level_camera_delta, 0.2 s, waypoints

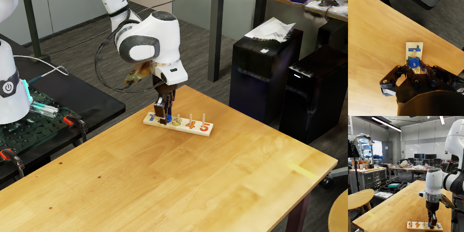R -27 873 1208, 0 100 1, 31 0 95, 38. Camera 898, 0 58 81, 100 0 0

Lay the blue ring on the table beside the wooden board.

R499474500500500500483
